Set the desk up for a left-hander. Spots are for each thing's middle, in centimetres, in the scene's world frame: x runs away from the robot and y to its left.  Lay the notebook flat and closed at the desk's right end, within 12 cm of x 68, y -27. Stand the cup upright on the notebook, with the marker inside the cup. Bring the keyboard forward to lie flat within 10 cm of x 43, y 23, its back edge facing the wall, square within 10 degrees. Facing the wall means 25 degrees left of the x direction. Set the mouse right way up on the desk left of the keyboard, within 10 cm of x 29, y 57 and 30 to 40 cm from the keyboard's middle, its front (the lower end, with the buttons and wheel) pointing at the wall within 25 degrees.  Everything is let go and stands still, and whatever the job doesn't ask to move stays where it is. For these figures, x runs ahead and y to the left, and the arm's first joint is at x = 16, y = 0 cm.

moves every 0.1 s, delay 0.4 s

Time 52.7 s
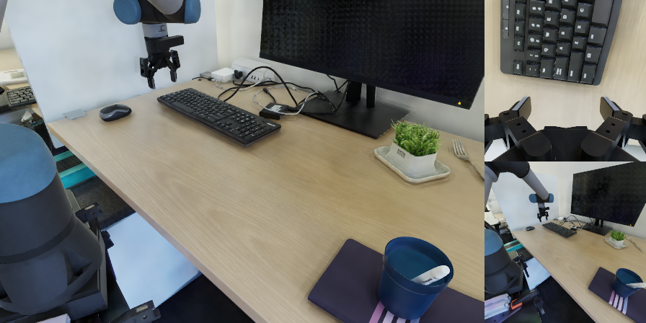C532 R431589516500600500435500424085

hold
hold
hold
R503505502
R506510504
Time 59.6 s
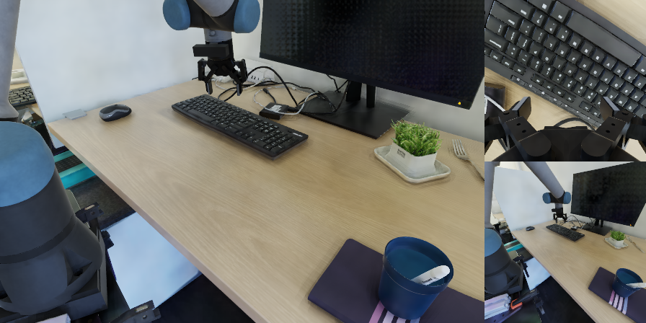C532 R489585480507600505406505534085

R512506493501508501500
R502504497
R500504499
R501503500
R501503500
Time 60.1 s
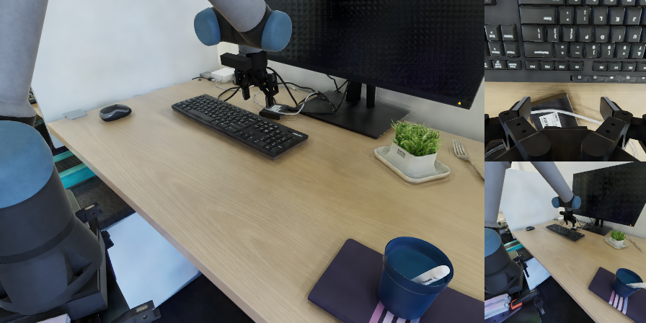C532 R510588472511599510431500572085

R501502500
hold
hold
hold
R502505500
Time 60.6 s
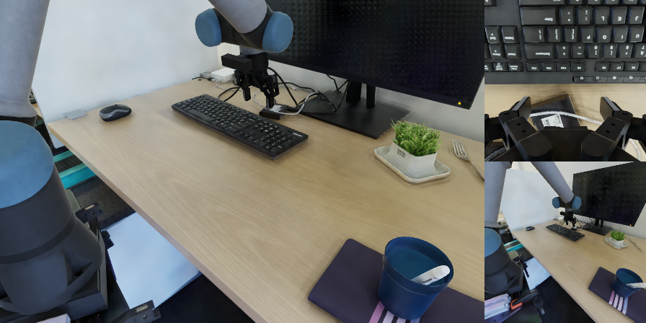C532 R511589472510599509432500573085

R503510501500499500500
R503515501
R501516501
R500517500
R500516499
R499512499
R499508499
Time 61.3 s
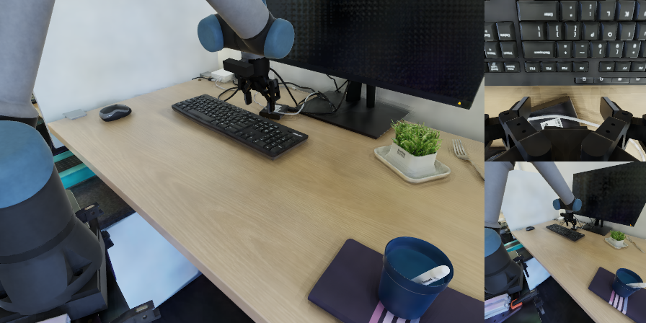C532 R511593472510599509431500573085

R498504498
R497503497
R496501497
R496500497499499501500
R496499497
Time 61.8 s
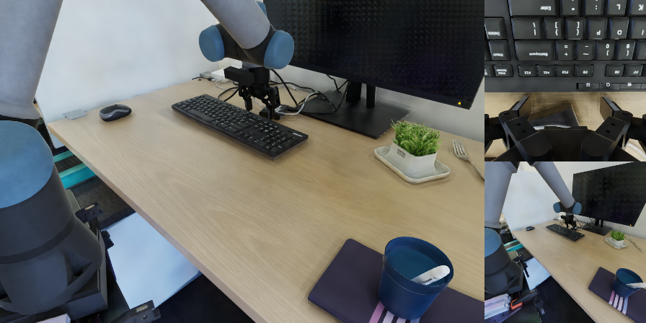C532 R512598472510599510431500573085

R496498496498499502500
R496497496498499502500
R496497495497499503500
R496497495497499503500
R496497494497499503500
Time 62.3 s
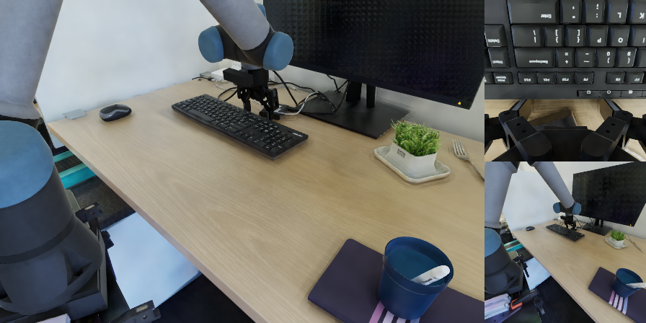C532 R510599471508599508431500573085

R494497492496499504500
R494497491496499505500
R492497489496499504500
R492497487497498503500
R490497486497498502500
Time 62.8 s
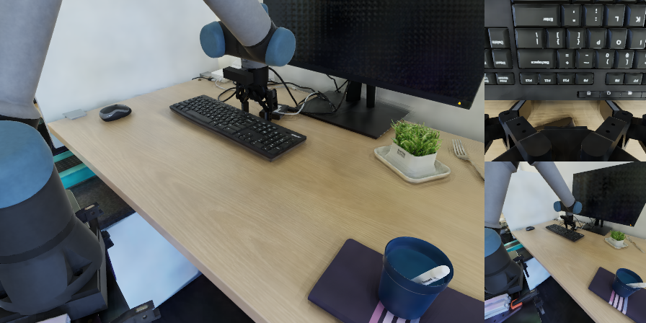C532 R509599468503600503431500572085

R490497485497498503500
R490497485497499503500
R490498484497499503500
R493498489
R492498489499498501500
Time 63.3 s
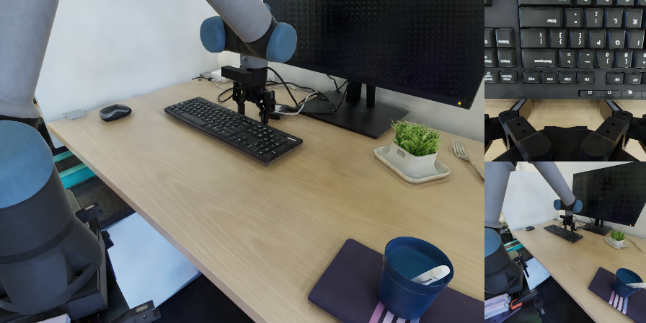C532 R505598463497600498430500572085

R492498488
R490499484499498501500
R491499484
R490498484498498501500
R490498484
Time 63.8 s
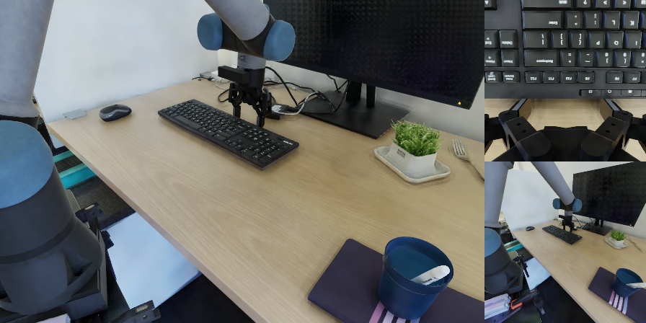C532 R502598458494600494430500571085

R493498489
R493499488
R493499487
R491499484
R491499484500498500500
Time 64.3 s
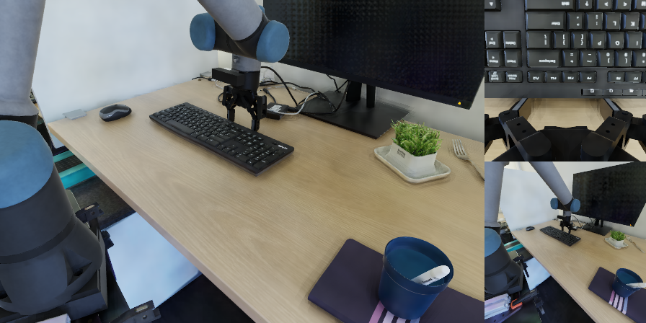C532 R498598452493599493428500570085

R490498484
R490498484
R493498489
R494499489
R493499487500498500500
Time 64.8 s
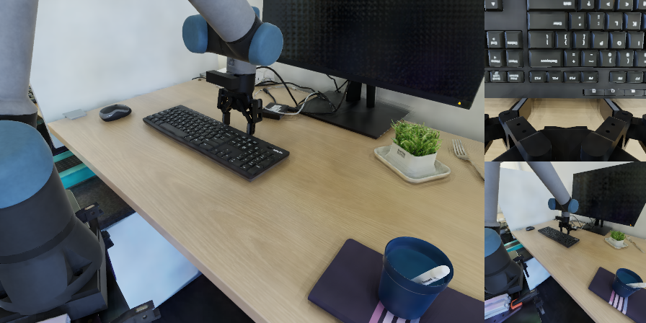C532 R494598446493599493428500569085

R491499483
R491499484
R491499484
R491499484500498500500
R494499488
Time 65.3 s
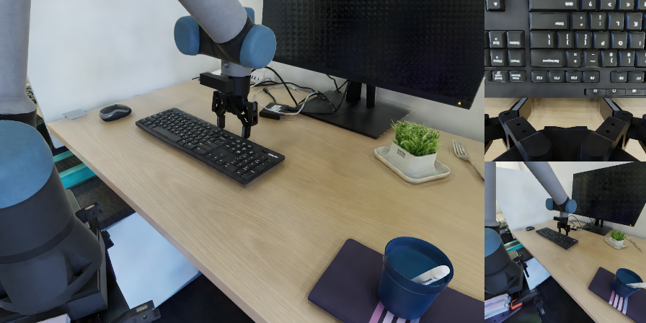C532 R491598441493599493427500569085

R499495495
R502491501
R502479502
R501469501
R496463495
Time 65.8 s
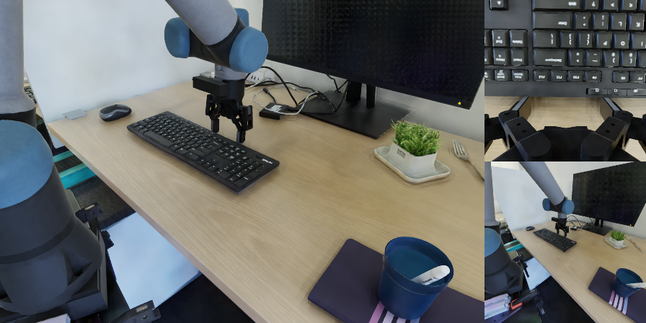C532 R488597435492599493426499568085

R491464490
R487461486
R485458485
R484456484
R484457483
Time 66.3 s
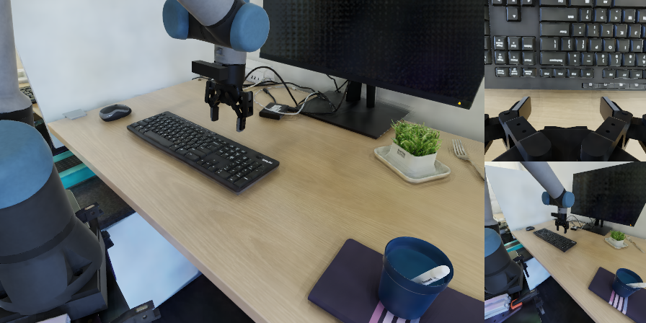C532 R488587435492599492426499568085

R490472489
R496487495
hold
hold
hold
